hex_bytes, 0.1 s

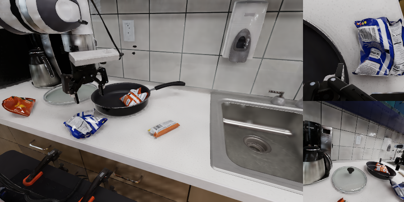R -223 248 478, -1 100 -2, -69 -2 -73, 88. Camera 361, 0 47 88, 100 0 0

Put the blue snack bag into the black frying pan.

7FC84682E8018037DD002
